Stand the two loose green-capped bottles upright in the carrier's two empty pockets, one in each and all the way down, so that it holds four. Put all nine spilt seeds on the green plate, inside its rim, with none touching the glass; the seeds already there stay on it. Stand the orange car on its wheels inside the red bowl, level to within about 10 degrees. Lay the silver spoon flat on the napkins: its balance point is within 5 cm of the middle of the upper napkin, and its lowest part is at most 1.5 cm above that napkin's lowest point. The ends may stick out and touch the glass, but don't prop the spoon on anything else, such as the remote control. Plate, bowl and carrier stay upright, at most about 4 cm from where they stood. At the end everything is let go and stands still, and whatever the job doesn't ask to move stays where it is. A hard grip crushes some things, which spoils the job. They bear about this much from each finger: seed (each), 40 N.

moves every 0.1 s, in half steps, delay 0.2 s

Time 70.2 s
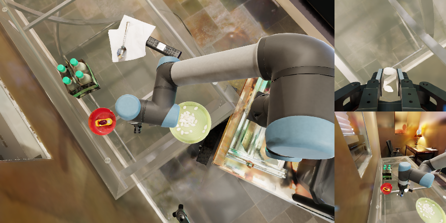C580 R477734282500600500509500400018

R642494466502472501500
R641498459501472503500
R631504453501474503500
R621506449499474502500
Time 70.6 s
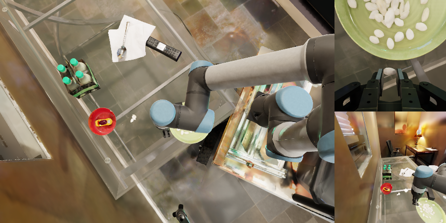C580 R503733277501600500526500403018

R595512455500484500500
R577516462500492500500
R543520479
R523520488
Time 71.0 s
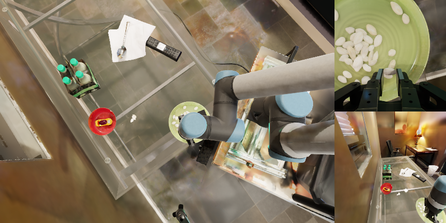C580 R521735269501600500537500407018

R504512498
R501506498
hold
hold
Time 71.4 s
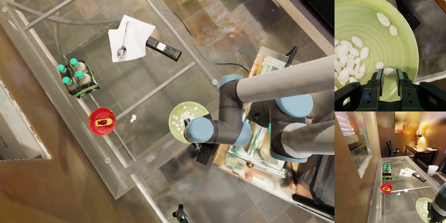C580 R525738267501600500537500407018

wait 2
R500498500499500502514
R500498500499500502514
R495488501500498500514
R491478504
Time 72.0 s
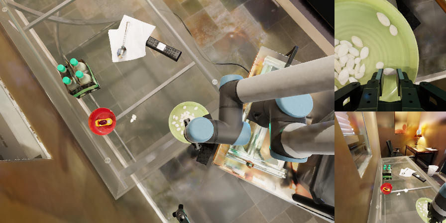C580 R525738267500600500537500407029

R455472513500490500500
R422474521499482502500
R383482532499474502500
R372490535500474500500
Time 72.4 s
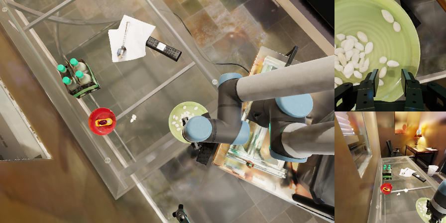C580 R521735268501600500540500408032

R362498539500474500500
R364502540500474500500
R364508540500472500500
R365512538500472500500
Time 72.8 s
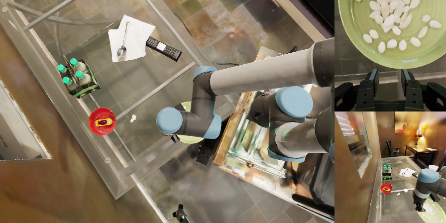C580 R495733275500600500556500417032

R373514536500474500500
R383516535500478500500
R408514529500486500500
R423514524500492500500
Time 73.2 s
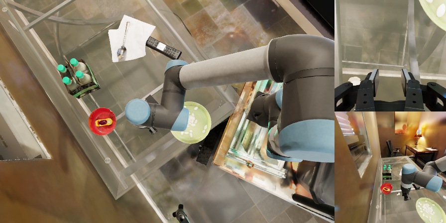C580 R475735281500600500568500427032

R450510517
R465508512
R486504508
R492502505
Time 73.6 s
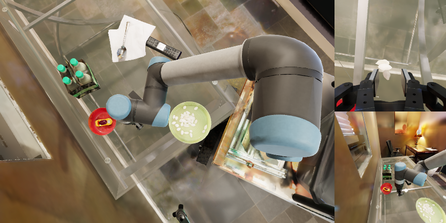C580 R462738284500600500572500430032

R498500503
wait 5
R500510500500496500500
R501520503500492500500
R502522501500492500500
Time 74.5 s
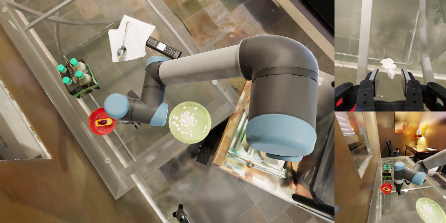C580 R461738285500600500572500430032

R502516501
R503510499
R503508499
R503506499
